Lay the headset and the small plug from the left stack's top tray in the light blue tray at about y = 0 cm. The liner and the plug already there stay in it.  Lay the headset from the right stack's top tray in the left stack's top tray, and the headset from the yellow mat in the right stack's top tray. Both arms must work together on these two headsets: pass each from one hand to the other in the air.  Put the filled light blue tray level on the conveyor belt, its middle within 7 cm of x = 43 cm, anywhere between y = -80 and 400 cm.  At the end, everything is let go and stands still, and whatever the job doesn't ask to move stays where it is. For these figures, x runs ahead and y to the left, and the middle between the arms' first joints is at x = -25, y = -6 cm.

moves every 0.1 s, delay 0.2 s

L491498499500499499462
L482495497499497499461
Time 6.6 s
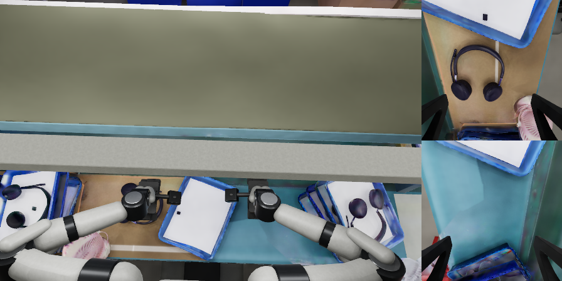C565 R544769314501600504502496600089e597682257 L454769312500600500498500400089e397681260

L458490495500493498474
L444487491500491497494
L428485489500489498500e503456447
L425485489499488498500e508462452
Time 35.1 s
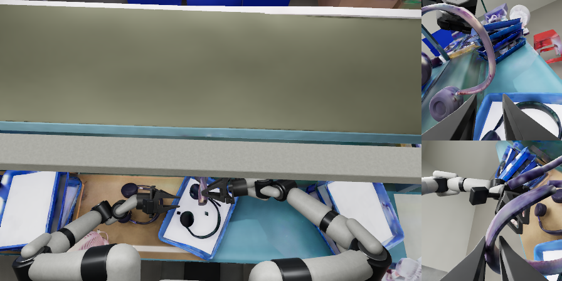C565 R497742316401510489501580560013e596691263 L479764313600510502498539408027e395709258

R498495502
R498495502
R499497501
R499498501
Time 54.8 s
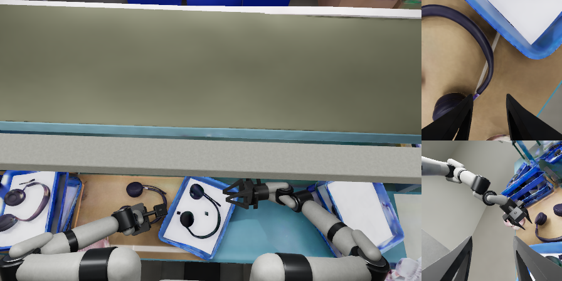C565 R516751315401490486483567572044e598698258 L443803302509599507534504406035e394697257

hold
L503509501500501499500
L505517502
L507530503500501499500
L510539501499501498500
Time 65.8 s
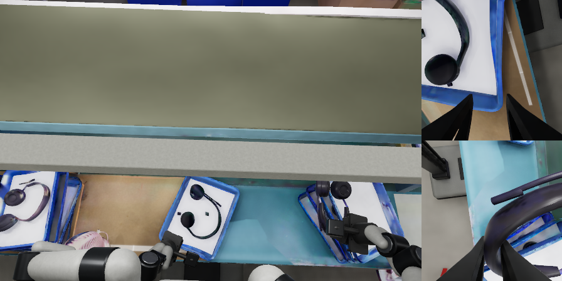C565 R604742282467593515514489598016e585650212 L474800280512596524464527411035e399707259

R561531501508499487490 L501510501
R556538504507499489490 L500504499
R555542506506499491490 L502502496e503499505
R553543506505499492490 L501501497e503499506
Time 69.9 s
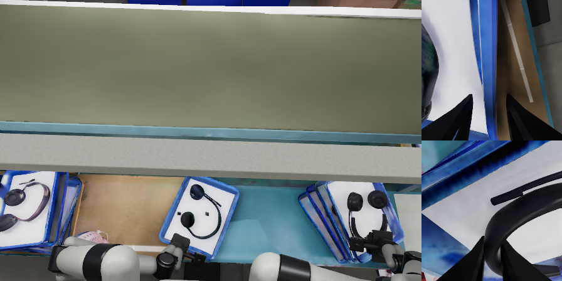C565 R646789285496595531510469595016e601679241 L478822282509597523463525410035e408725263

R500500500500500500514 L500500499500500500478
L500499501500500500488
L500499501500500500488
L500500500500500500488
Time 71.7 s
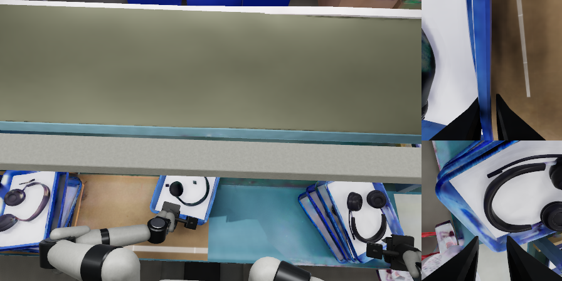C565 R648765279497594533509468594030e596664230 L466813316504598521479522405014e406716269

L485496566502494500490
L485496566502494500490
L486494567502494500490
L488493564502494499490
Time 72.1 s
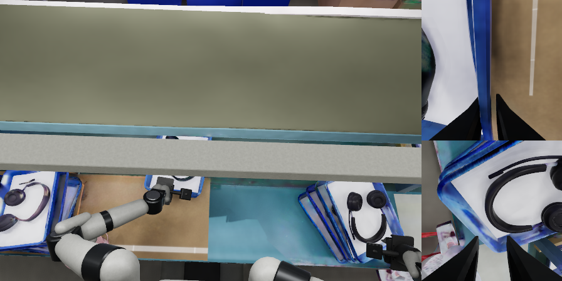C565 R648765278497595532510468594030e596663230 L459814341502598522488522403014e410718275

L489493562503494499490
L493500551503496500490
L495508542502497500490
L501515525
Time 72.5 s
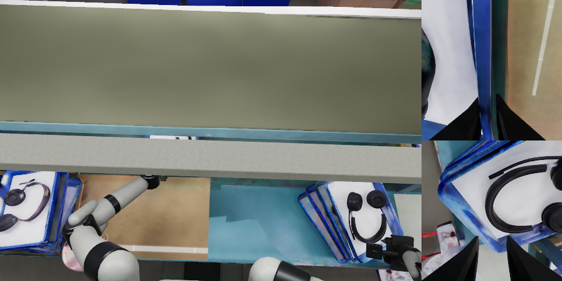C565 R647765278497595532510468594030e596663230 L453814363500597523497523403014e419722282

L504518513
L506515505
L504509504
L503502504
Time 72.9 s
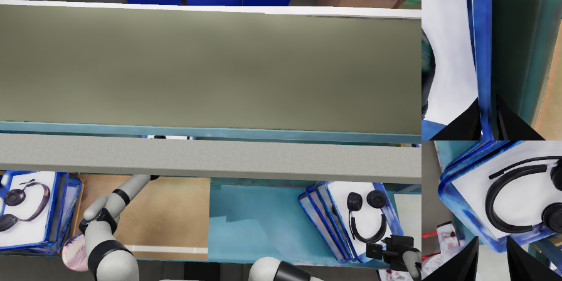C565 R647765278497595532510468594030e596663230 L452822368500597523498523403014e426725286

L502500503
L501499504
L502499504
L502498504
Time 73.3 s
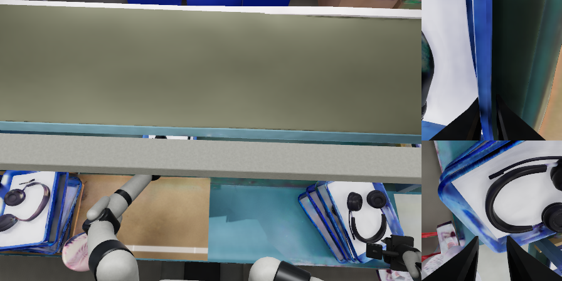C565 R647765278497595532510468594030e596663230 L453822369500597523498523403013e427726286

L502498503
L501499502
L501499502
hold
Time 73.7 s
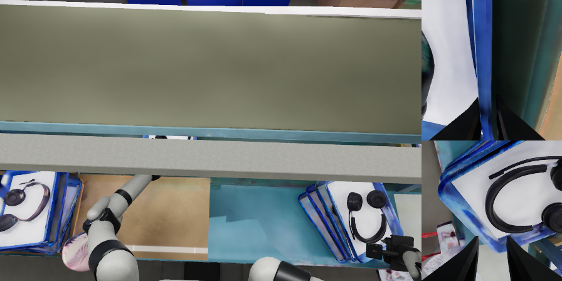C565 R647765278497595532510468594030e596663230 L453822369500597524498524403013e427726286

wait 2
L500500500500500500524
L500500500500500500524
L500500499500500500520
L498501498
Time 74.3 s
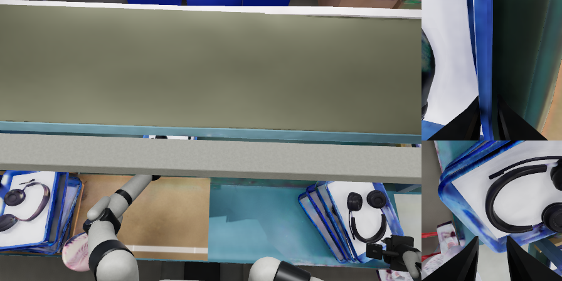C565 R647765278497595532510468594030e596663230 L454822370501597525498525403032e427726286

L498502498
L498502498
L498501498
L498492496
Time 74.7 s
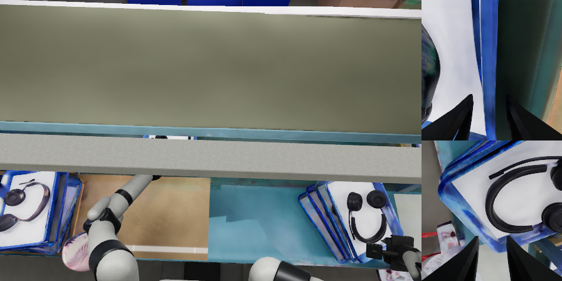C565 R647765278497595532510468594030e596663230 L454821370501597525498525403035e426726286

L500483495
L498464487
L495448481
L492448475
L490456471
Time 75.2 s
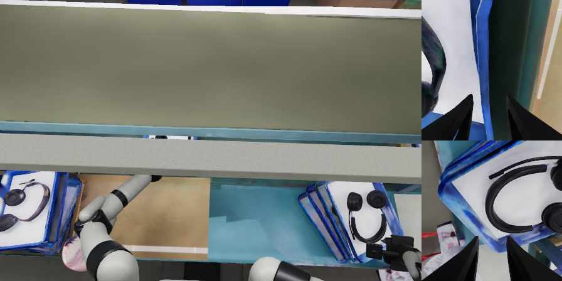C565 R647765278497595532510468594030e596663230 L457809365502597525497525403035e419720283

L492474474
L494484482
L494493492
L498496497
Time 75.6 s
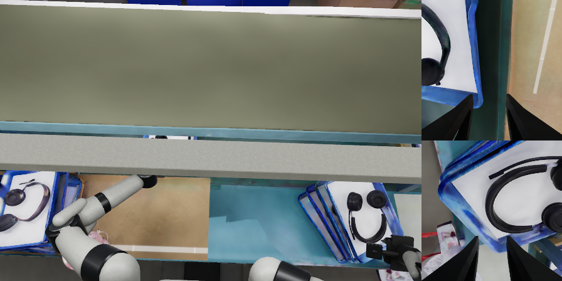C565 R647765278497595532510468594030e596663230 L454797356501597525497525403035e410711279

hold
L498500499
hold
hold
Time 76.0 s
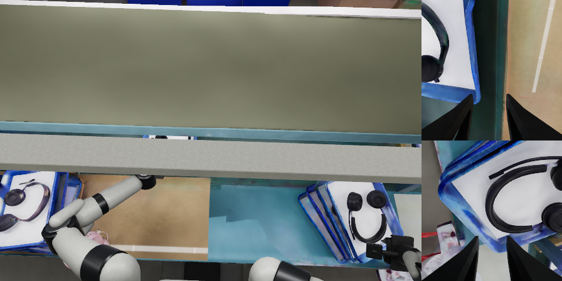C565 R647765278497595532510468594030e596663230 L454796355501597525497525403035e409710278

hold
hold
hold
hold
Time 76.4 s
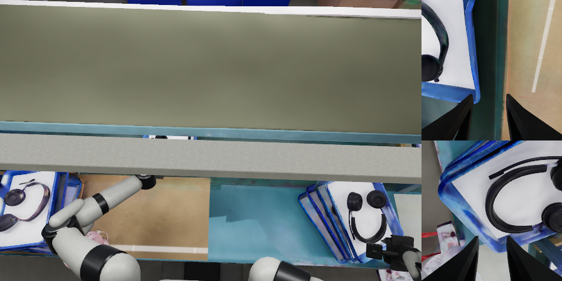C565 R647765278497595532510468594030e596663230 L454796355501597525497525403035e409709278

hold
hold
hold
hold
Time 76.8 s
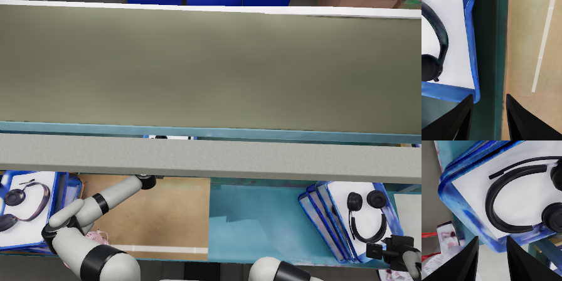C565 R647765278497595532510468594030e596663230 L454796355501597525497525403035e409709278

hold
hold
hold
hold
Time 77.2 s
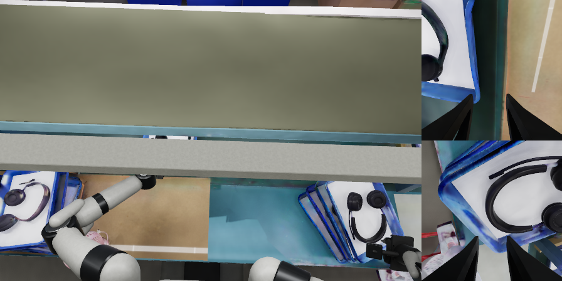C565 R647765278497595532510468594030e596663230 L454796355501597525497525403035e409709278

done
